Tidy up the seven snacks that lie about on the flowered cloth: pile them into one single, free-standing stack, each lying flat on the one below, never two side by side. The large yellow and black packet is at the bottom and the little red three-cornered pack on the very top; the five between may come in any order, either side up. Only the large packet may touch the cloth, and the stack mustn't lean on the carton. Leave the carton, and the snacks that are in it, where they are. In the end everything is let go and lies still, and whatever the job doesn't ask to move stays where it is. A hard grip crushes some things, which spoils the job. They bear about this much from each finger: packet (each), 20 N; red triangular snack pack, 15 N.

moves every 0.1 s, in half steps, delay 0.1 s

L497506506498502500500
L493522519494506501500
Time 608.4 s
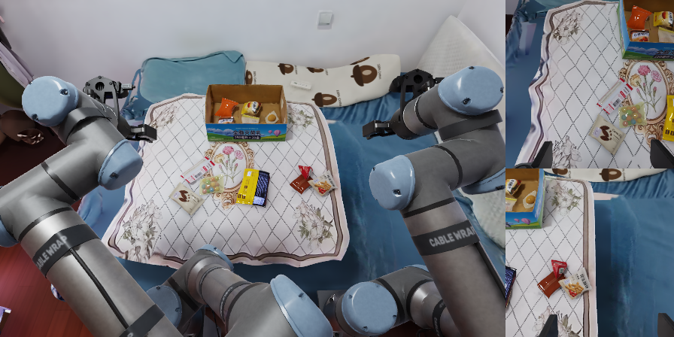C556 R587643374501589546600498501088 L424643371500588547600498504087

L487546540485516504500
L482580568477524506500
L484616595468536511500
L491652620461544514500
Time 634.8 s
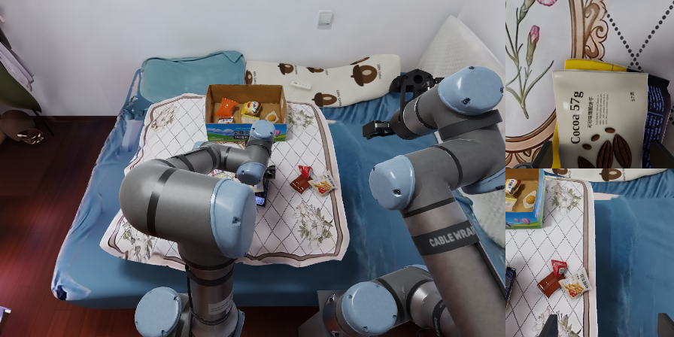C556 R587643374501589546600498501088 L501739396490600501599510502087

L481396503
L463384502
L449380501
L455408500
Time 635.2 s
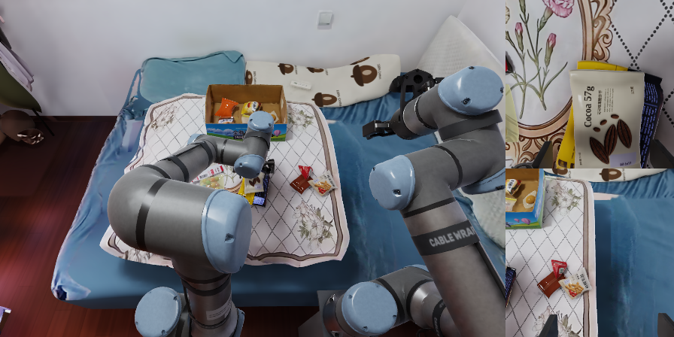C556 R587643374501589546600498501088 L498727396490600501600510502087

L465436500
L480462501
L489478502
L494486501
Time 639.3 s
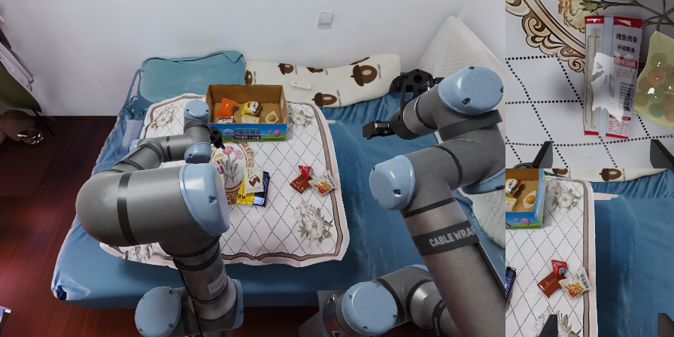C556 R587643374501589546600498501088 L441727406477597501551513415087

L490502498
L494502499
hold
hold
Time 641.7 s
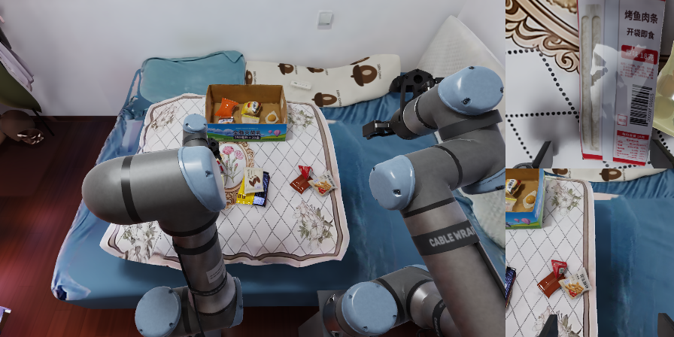C556 R587643374501589546600498501088 L437741406476597500548512413087

L493500539496522499500
L495498542494528499500
L496498546492532499500
L498498548492534499500
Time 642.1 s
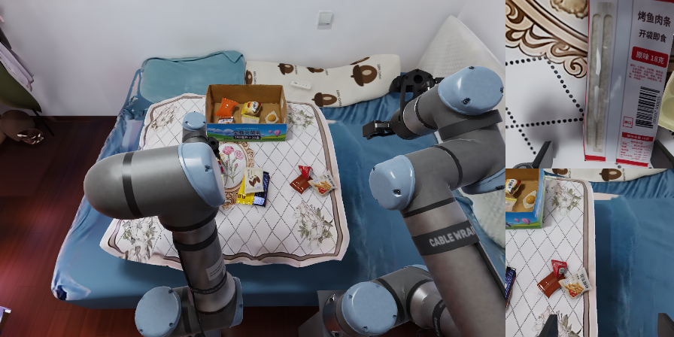C556 R587643374501589546600498501088 L436742409477597501542511410087

L498498544492532499500
L498498546492534499500
L498498546492536499500
L498498544494534499500
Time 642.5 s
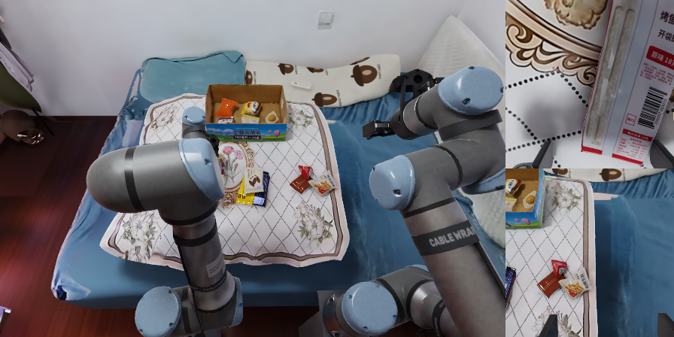C556 R587643374501589546600498501088 L436742415477597501529508405087

L500498533496526499500
L502498523498516500500
L502494511498510500500
L504488501
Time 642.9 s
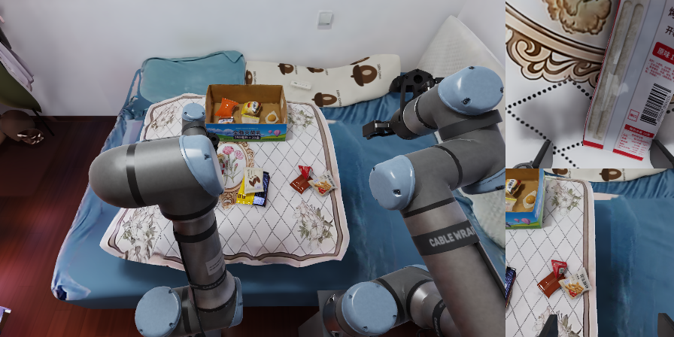C556 R587643374501589546600498501088 L435741419477597501518505402087

L509468497495514491500
L515450496491522484500
L534426494488530478500
L550410492486532475500
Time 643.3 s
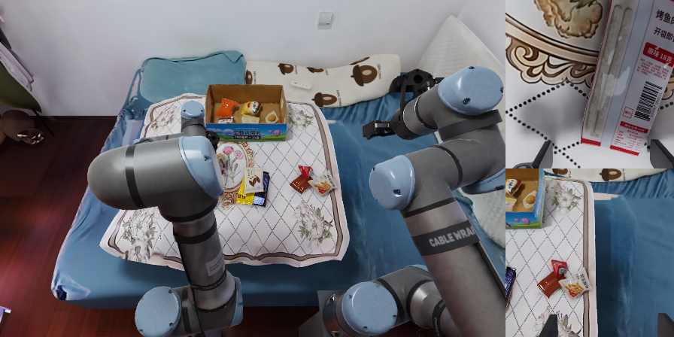C556 R587643374501589546600498501088 L436739418480598500513503401087

L571406488489526480500
L586406486494518487500
L573428488497510491500
L552450493499506496500
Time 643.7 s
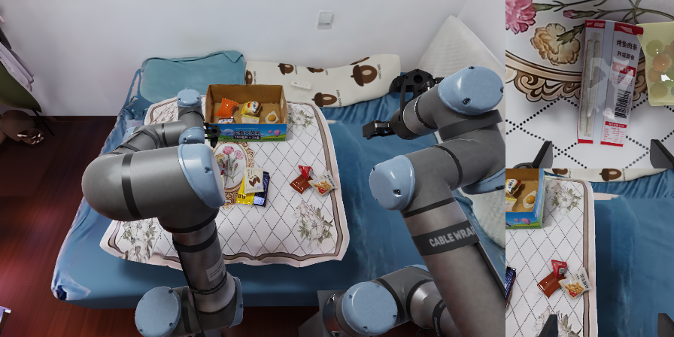C556 R587643374501589546600498501088 L443729417488599497502497400087

L531470495
L516482499
L510488500
L506492501
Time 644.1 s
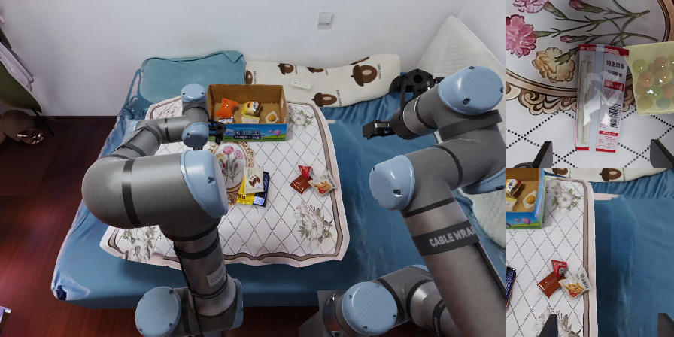C556 R587643374501589546600498501088 L448725416490599496500496400087

L504494503
L502496502
hold
hold
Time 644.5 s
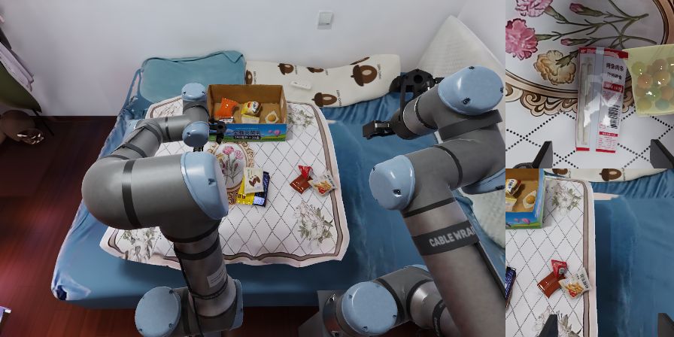C556 R587643374501589546600498501088 L449724416490599497500497400087

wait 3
L502540498500502498500
L512610492499510492500
L519646487498514487500
L517632487496512487500
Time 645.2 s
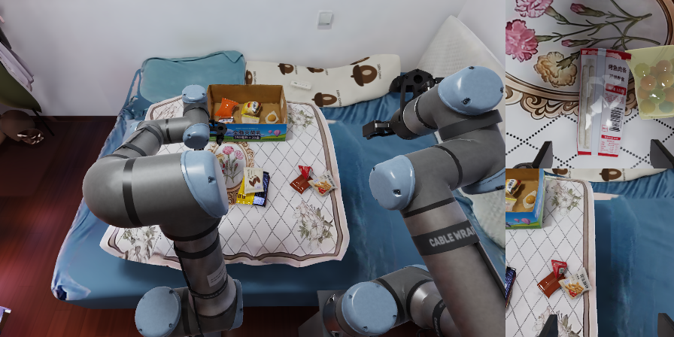C556 R587643374501589546600498501088 L449728417491600497499497400087

L512594488497510491500
L508556491497506495500
L503530492
L501516494
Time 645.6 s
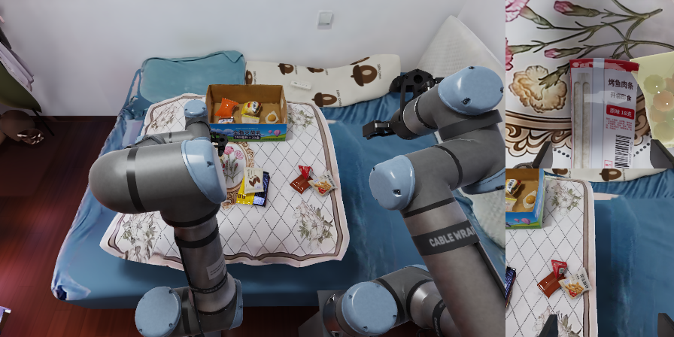C556 R587643374501589546600498501088 L451740415495600497494496400087

L501510496
L500506498
hold
hold
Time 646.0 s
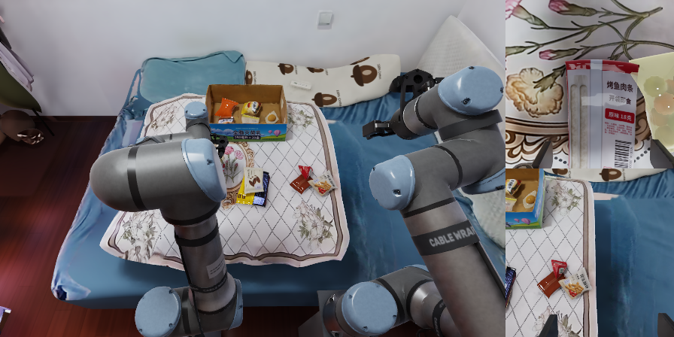C556 R587643374501589546600498501088 L451742415495600496493496400087

hold
hold
L500500500502498500479
L500500500502498500479
